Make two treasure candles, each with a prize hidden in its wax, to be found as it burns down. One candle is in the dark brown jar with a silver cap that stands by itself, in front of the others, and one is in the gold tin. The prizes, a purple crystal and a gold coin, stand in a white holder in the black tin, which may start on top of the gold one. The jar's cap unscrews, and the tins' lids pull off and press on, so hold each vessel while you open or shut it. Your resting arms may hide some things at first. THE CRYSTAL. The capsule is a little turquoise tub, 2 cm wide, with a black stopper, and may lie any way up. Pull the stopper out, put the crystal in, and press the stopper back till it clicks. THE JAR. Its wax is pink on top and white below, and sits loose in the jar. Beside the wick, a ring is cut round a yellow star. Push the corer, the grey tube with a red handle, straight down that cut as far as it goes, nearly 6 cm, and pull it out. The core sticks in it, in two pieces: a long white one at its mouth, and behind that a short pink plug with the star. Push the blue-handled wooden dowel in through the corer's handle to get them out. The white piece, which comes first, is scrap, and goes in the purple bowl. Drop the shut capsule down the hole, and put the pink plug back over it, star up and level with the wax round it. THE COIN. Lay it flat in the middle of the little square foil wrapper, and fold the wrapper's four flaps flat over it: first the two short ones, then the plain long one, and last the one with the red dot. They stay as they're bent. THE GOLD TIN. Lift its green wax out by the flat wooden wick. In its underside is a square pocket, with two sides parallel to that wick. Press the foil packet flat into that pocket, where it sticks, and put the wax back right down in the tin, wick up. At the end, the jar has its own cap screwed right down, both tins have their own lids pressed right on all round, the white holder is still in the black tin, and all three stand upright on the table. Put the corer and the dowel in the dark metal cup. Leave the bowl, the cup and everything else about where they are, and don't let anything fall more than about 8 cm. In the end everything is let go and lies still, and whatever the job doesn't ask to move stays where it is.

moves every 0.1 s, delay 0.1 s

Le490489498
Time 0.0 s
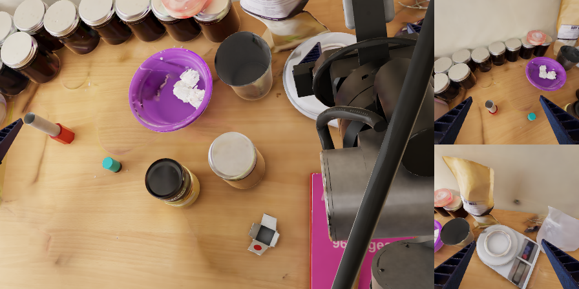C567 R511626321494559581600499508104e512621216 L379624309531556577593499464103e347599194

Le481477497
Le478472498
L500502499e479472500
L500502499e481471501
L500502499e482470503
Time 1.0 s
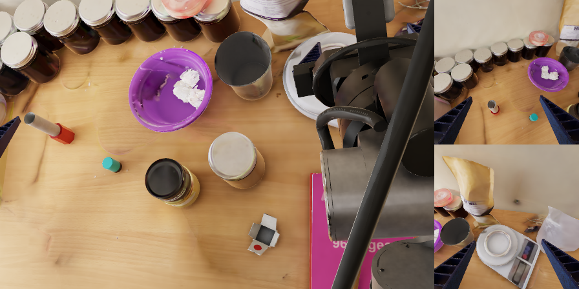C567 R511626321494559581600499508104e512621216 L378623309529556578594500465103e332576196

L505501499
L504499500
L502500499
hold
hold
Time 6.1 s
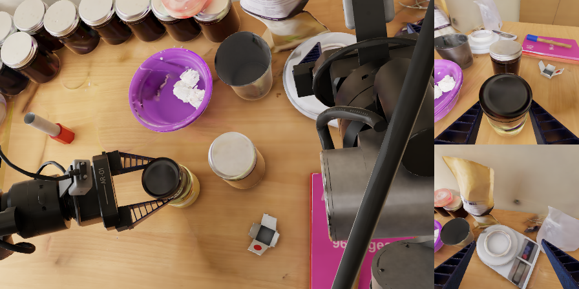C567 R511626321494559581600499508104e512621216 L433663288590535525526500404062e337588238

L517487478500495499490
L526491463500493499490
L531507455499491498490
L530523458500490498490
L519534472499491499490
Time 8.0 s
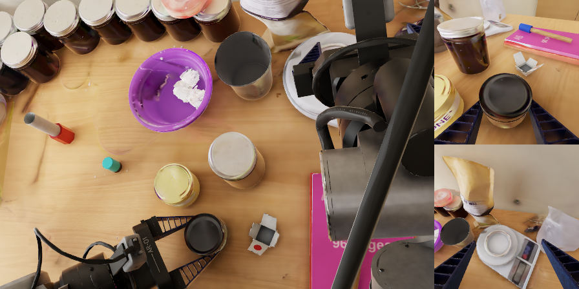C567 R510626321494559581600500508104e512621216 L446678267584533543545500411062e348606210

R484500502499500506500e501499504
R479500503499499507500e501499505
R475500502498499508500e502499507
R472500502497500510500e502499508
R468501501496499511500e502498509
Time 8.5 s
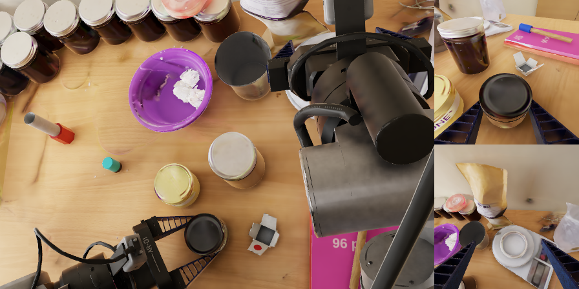C567 R499626323485559579598516507104e513621219 L446678267584533543545500411062e348606210

R465502499495499512500e503498509
R463502497494500512500e503498510
R461503495493500512500e502498510
R459504493492500513500e503497511
R459505491490500513500e503497511
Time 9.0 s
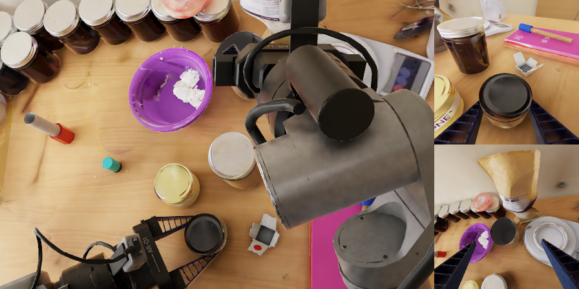C567 R481627322472562573592538503104e514620223 L446678267584533543545500411062e348606210

R459506488489500512500e503496512
R460507485488501512500e503496512
R461509482487502511500e503496512
R463511480486502510500e503495513
R465512478484502509500e503495513
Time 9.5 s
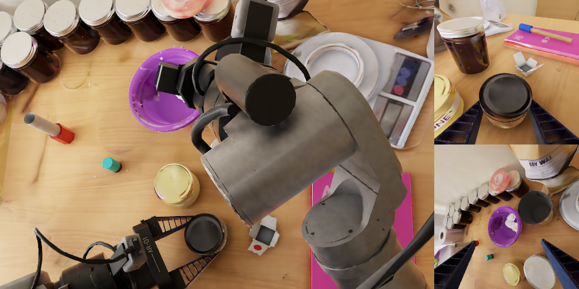C567 R458631313457569559579560487104e516617230 L446678267584533543545500411062e348606210

R468513476483504508500e502494514
R471515475483504506500e503494513
R475517473483504504500e503494513
R479517472482506503500e503494513
R482518471482507502500e503494512
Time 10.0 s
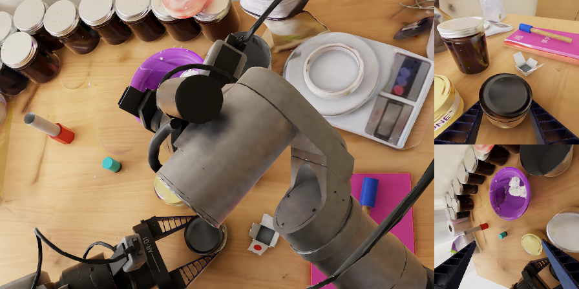C567 R444638302452578541568562462104e518615236 L446678267584533543545500411062e348606210

R486519472483507500500e503494512
R490520471483508498500e503493512
R494520472483508497500e503493511
R497520473484508497500e503493510
R500519476485510496500e503494510
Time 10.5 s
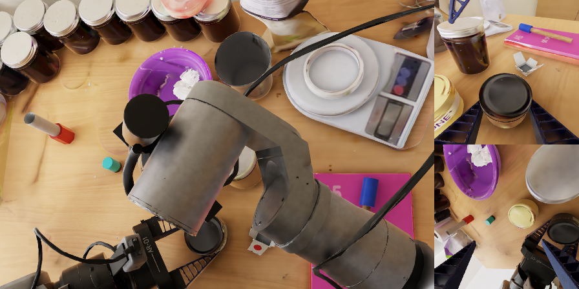C567 R437648287456588521559545433104e520611242 L446678267584533543545500411062e348606210

R502518477486510494500e502493510
R505518478487509494500e502493509
R507517480489509494500e503494508
R508516482490510493500e502494507
R509515483490509493500e501494507
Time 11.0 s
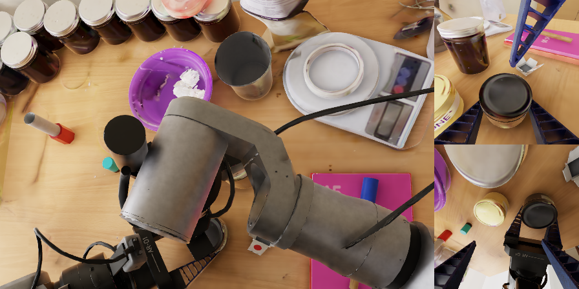C567 R439658274468595504545519413104e522608246 L446678267584533543545500411062e348606210

R510514485492508493500e502495506
R510512488493508494500e502495506
R509509489494507495500e502496505
R508508493496506495500e501496504
R506507494496504496500e500497504
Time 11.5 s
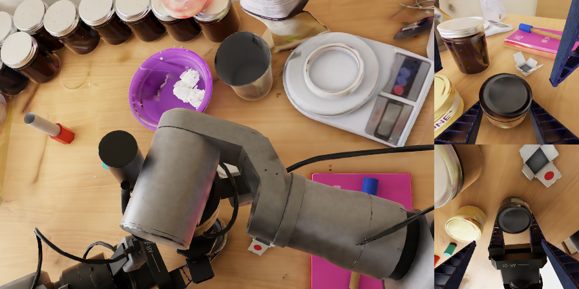C567 R443663267477597496532503405104e522606249 L446678267584533543545500411062e348606210

R505505496497503497500e500498503
R504503498499502498500e500499501
R502501499e500499501
hold
hold
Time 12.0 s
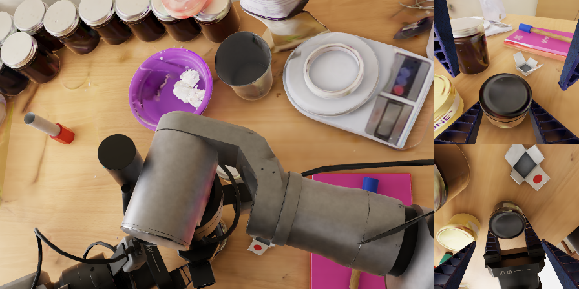C567 R444665266480598494529500404104e523605250 L447678267584533543545500411062e348606210

hold
hold
R501505501500500500480
R502509502500500500480
R502519501500501499489
R501525500
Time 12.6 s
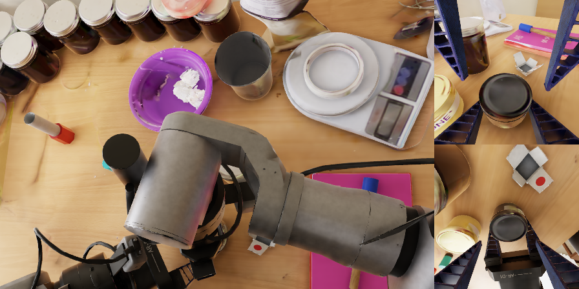C567 R444667267480598494529500404085e523605249 L447678267584533543545500411062e348606210

R501519498e501502498
R501510499
R501504500500500500460
R500501500500500500460
R500501500500500500460
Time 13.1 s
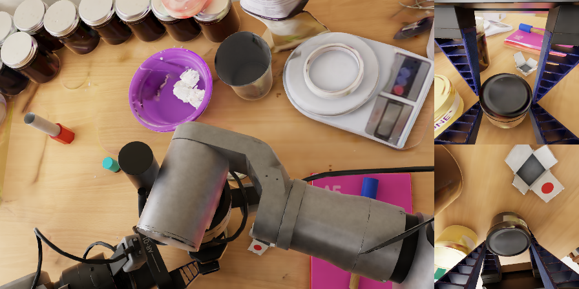C567 R445673267480598494529500404067e523606248 L447678267584533543545500411062e348606210

R500501500500500500460
R500501500500500500460
R500501500500500500460
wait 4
R500495500
R500489500
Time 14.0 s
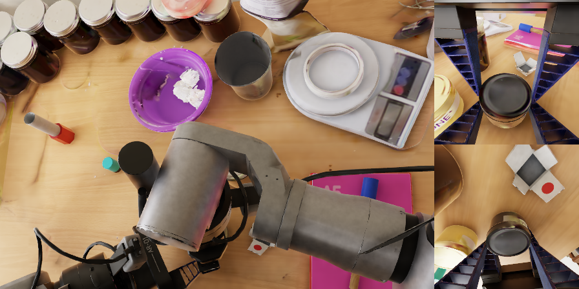C567 R445673267480598494529500404067e523606248 L447678267584533543545500411062e348606210

R500484500
R499483501
R501483499500501500490
R503483496500503500490
R512486481501506500490
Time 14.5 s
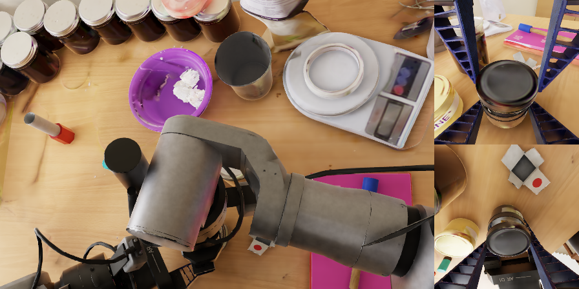C567 R445666265481598494527499404067e526605248 L447678267584533543545500411062e348606210

R520488467501509501490e528498486
R522505459499510501490e532501476
R522521460500510500490
R515531469499509500490
R507533481499508501490
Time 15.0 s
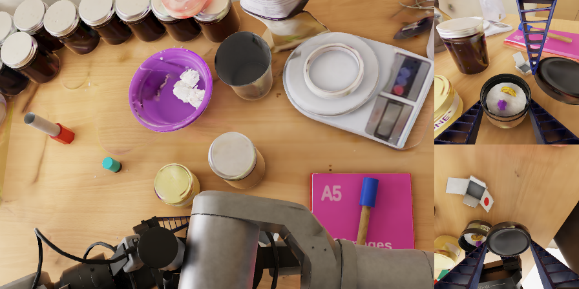C567 R455671249479598499508501400067e536607237 L447678267584533543545500411062e348606210

R504526493499505500490
R502518495
R500511500
R501508499
R500504500
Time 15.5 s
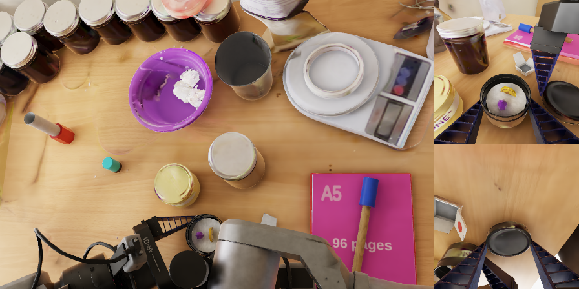C567 R456680247479598499504500400067e538609231 L447678267584533543545500411062e348606210

hold
hold
hold
hold
R500499499500500500515 L500500500500500500515
R500499499500500500515 L500500500500500500515
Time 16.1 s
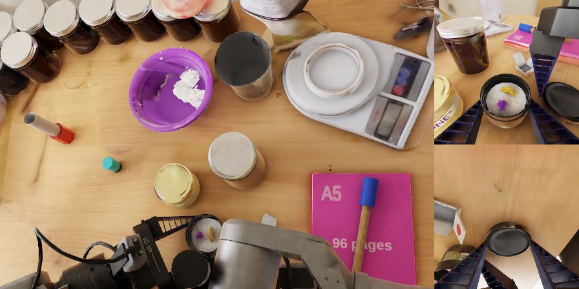C567 R456681247479598499503500400068e538609231 L446678267584534543545501411063e348606210

R500500500500500500512 L500500500500500500513
L503496501
L503496501
L503497500
L502498500
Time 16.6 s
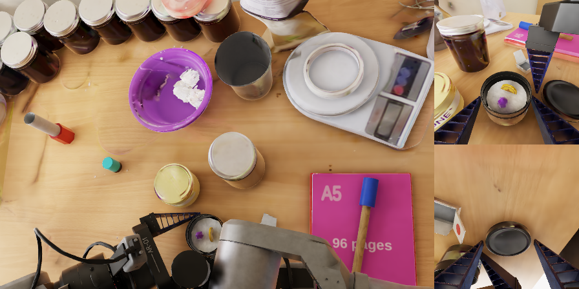C567 R456681247479598499504500400080e538608231 L446678267584534543545501411076e347605210

R500489500 L496491499
R500478500 L491485497
R506477506503488499500 L486479493
R513482508506476498500 L485473491
R522486515507468496460 L480476501
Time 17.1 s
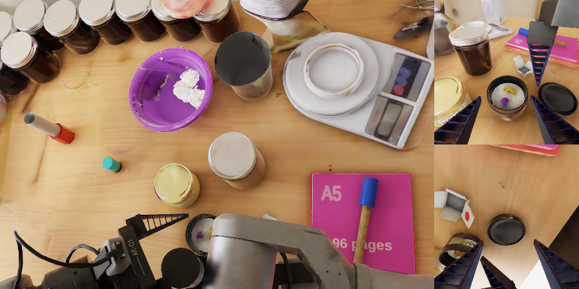C567 R458674247481598498516502401080e539606235 L442671265584534543545501411076e342600209

R527487517507462495460 L474482511
R518490522506470496460 L463489522500501501460
R505493519504478497464 L455494530500502501460
R491495520504474497477 L450500535500502502474
R481496520504468496491 L451503534500501503493
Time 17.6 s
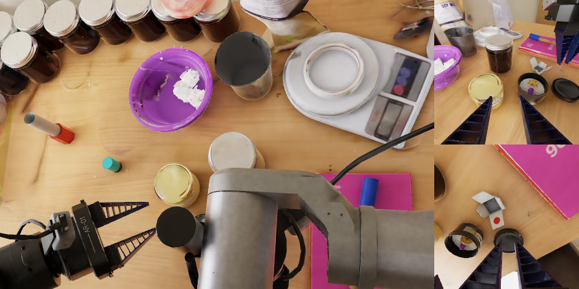C567 R465668256489599498572507431013e537595251 L422664277585534541544499410037e333587218

R473497520504464495500 L451505534
R470498518504461494500 L451506534500501502500
R472498516503465495500 L454507531
R475499514502469496500 L459506528
R483500510502479497500 L471505519500501502500
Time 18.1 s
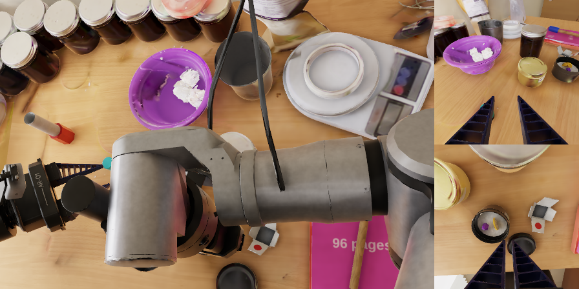C567 R451667263497600499599503486012e519591265 L401665293585535540543500410036e331582230

R489499507501487497500 L481505514
R496500503500493498500 L492503506
R499500503 L497502502
hold
hold
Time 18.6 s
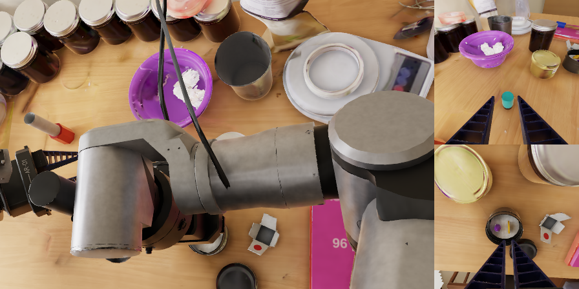C567 R447667265501600499600500504012e510589268 L395666298584537539542501409036e333584234

hold
R500507503 L502507500
R500514504 L506513501499500500500
R501516501 L510520503
R501516499 L511525506
R500512499 L507518504
R500508499 L502509503
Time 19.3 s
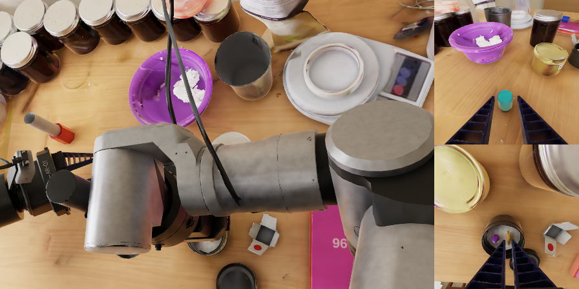C567 R448674267501600500600499504012e510591267 L400675299585537539542500409036e337590236

R499503499501500500489 L500503501500500501463
R500501499501500500489 L500501500500500501463
R500500498 L499500500500500500479
L499500500500500500479
L499501500500500500479
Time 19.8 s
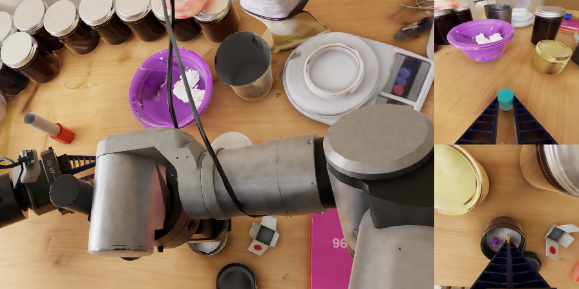C567 R448675267501600501600499504003e510591266 L400676300584537539542500409021e338592236

hold
hold
hold
hold
R500487500 L500490500
R500474500 L500480500
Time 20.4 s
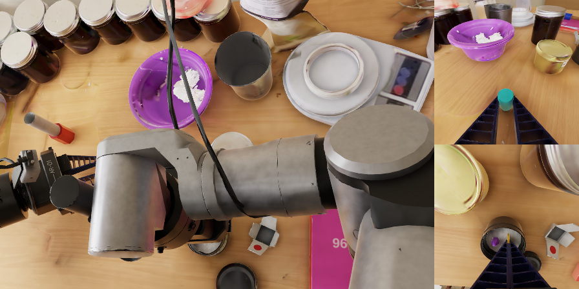C567 R448674266501600500600499504003e512591266 L400676300584537539542500409021e337590236

R501474502499506510499 L502479497491493500490
R505480502498512518499 L504484493481487500490
R516486500498516522499 L510487484476482499490
R520488500500517525499 L511490479473477499490
R528493498503518524499 L514492474472476496490
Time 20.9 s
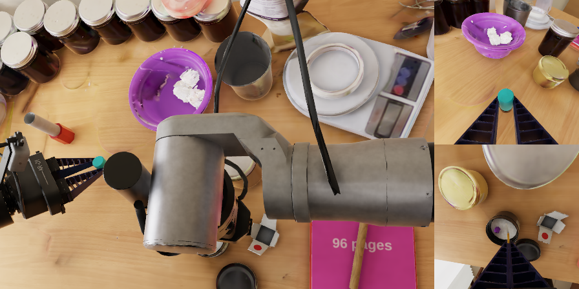C567 R454664267470595503594530482003e537588254 L400668295571554546566472431021e329577231

R530495498505518523499 L514493475474475495490
R530502497506515521499 L512496475474473495490
R530508499509513518499 L512496476474473494490
R520511498506508511499 L512497477474472493490
R509511497502504505499 L512498478474472492490
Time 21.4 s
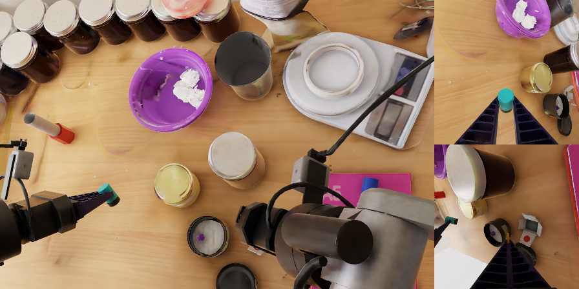C567 R468666266443578526571562468003e563583226 L405667282551574545584446494021e328575221

R502507501502502502499 L511499479474472492490
R502507501 L510500480475472492490
R499503502 L510501480475472493490
L510503480474473493490
L510503483474473493490
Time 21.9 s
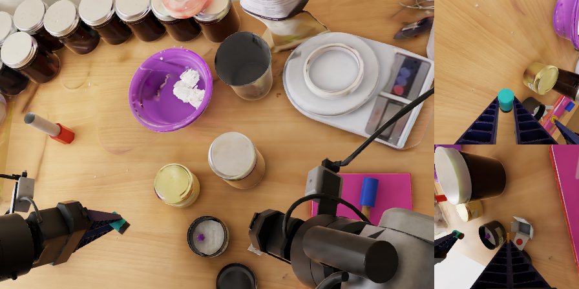C567 R468668266443577528570564467003e563584222 L409669270540587528561452563021e332585213

L508505484474473495490
L507507485474473497490
L506509486474473497490
L504510491478477498490
L501512495481481500490
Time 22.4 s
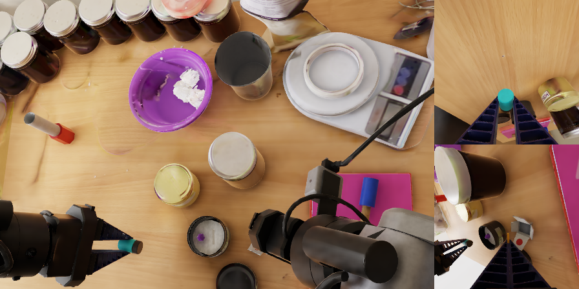C567 R468668266443577528570564467003e563584222 L413673262537593502517491598021e338596214

L501514499490490500490
L500516501
L500513499
L500508500
L500504500
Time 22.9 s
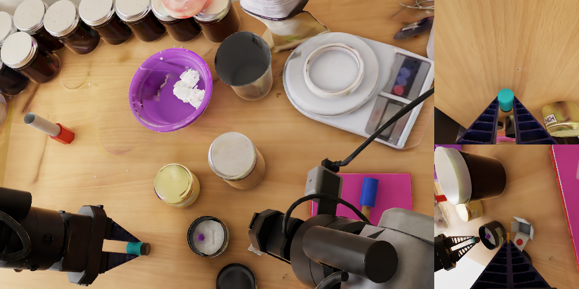C567 R468668266443577528570564467003e563584222 L413680261537593497508500600021e342600215

hold
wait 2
L499501500500500500515
L499501500500500500515
L500500500500500500512
hold
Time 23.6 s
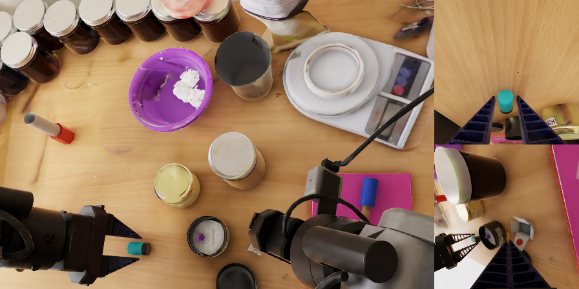C567 R468668266443577528570564467003e563585222 L412680261537593497508500600035e342600215

hold
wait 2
R499511500 L500487500
R498523501 L500474500
R500524498 L499481501501517504500
R501517498 L499494500502534507500
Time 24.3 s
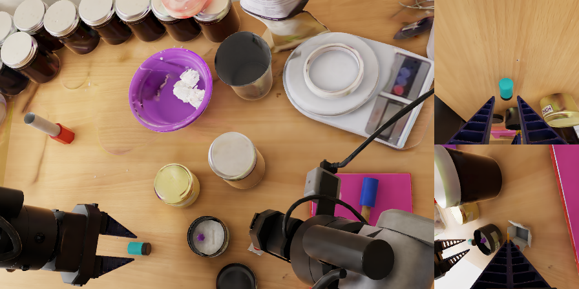C567 R468674267442577529569564468003e561587222 L413674260534594493519500598035e342599220

R501511498 L499499503502539506500
R500508499 L498500501501540505500
R500505499 L498500502501540503500
R500502499 L499499502500540502500
L499499502500540501500
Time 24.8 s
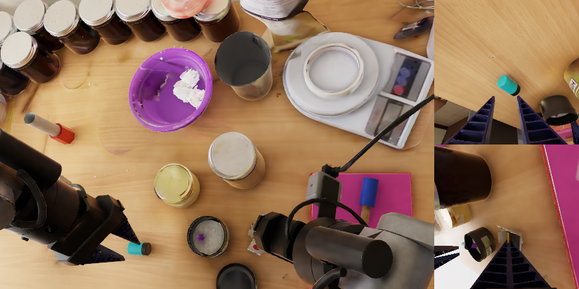C567 R468678267443577529570564467003e560589222 L412673260515596477582501557035e347599242

L500499501499541499500
L499499501499541499500e515490536
L499499502500541499500e514487535
L497499503501541498500
L499499501501541498500
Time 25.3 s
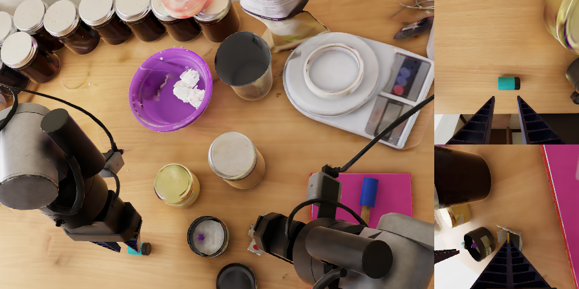C567 R468678267443577529570564467003e560589222 L412672260499596471599498489035e356596258

L499500501502541499500
L500499501502542499500e516486526
L500498501502541500500e517483527
L498498502502541501500
L499499500501541502500
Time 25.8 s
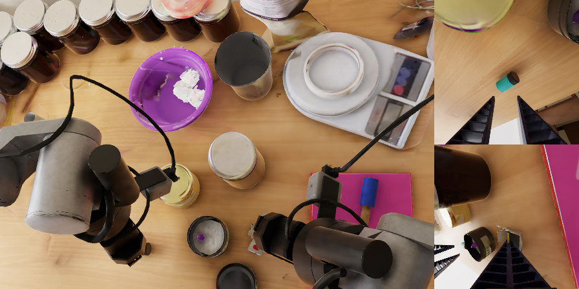C567 R468678267443577529570564467003e560589222 L412672261481597482562497422035e365592269

L500499500501541504500
L500498501501536505500e528487521
L500498501500531505500e527483521
L499498503500523504500
L500499501500514503500
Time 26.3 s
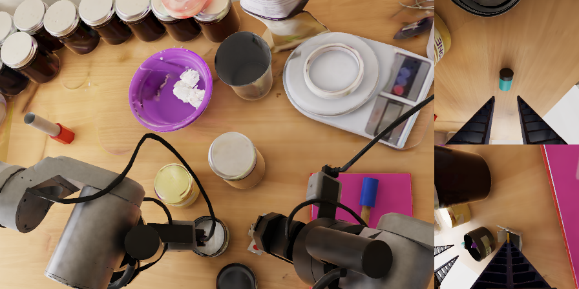C567 R468678267443577529570564467003e560589222 L412671261468595500498499400035e378587278

L499500501501507502500
Le506492506
Le504492505
hold
hold
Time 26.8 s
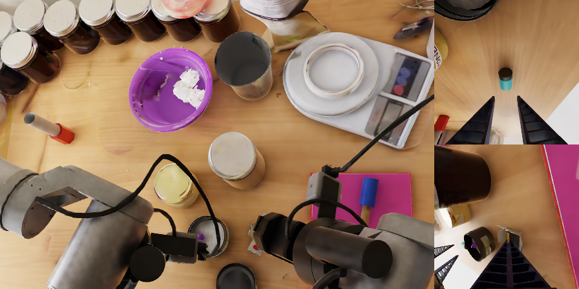C567 R468678267443577529570564467003e560589222 L411671261466594503492500400035e382586279

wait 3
L499504500
L498508500
L498517500e505498502
L499524500e508501501
L497517502
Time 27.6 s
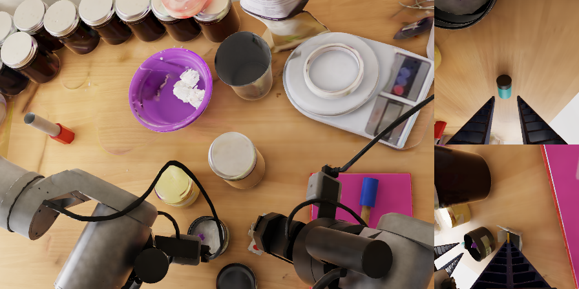C567 R468678267443577529570564467003e560589222 L412676261467594503491500400035e383586279

L497509500
L499504500499499500464
L499501500499499500464
L499500501500499500478
L499500501500500501478
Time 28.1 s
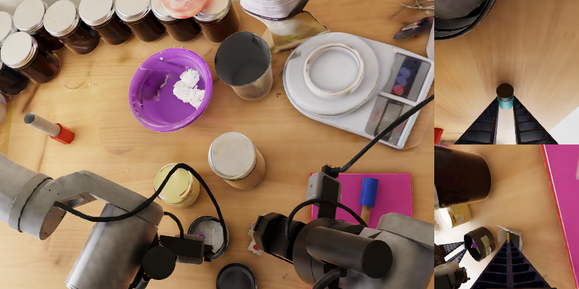C567 R468678267443577529570564467003e560590222 L411680261466594502492499400022e384587279

L499500501500500501478
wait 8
R500500500500501500514
R500500500500501500507
hold
hold
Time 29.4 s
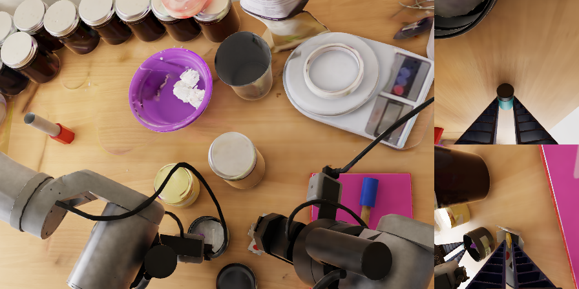C567 R468678266443577529569564467009e561589222 L411680261466594502492499400022e384587279

hold
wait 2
R507490496 L500490500
R513479492 L500480500
R508484495496500492500 L503484500502499489490
R501492499492500485500 L506491500503498478490
